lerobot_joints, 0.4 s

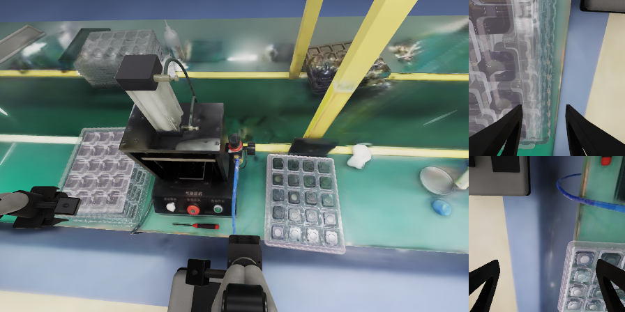R joints -54 72 -75 -142 -7 57 -57, 302 -175 171, 1 1 -100, 100 2 1, 89. L joints -49 74 -61 -104 -5 21 -63, 408 345 138, -1 -1 -100, -100 -4 1, 39. Camera 350 -176 671, 43 7 -90, 6 -100 -5
{"right_j1.pos": -53.7, "right_j2.pos": 72.2, "right_j3.pos": -74.9, "right_j4.pos": -141.7, "right_j5.pos": -7.5, "right_j6.pos": 57.4, "right_j7.pos": -57.2, "right_grip.pos": 99, "left_j1.pos": -49.5, "left_j2.pos": 73.5, "left_j3.pos": -61.3, "left_j4.pos": -103.6, "left_j5.pos": -5.1, "left_j6.pos": 20.8, "left_j7.pos": -62.8, "left_grip.pos": 43}

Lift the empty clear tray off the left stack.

{"right_j1.pos": -53.7, "right_j2.pos": 72.2, "right_j3.pos": -74.9, "right_j4.pos": -141.7, "right_j5.pos": -7.5, "right_j6.pos": 57.4, "right_j7.pos": -57.2, "right_grip.pos": 99, "left_j1.pos": -46.1, "left_j2.pos": 71.1, "left_j3.pos": -60.8, "left_j4.pos": -99.8, "left_j5.pos": -6.3, "left_j6.pos": 19.9, "left_j7.pos": -60.6, "left_grip.pos": 44}
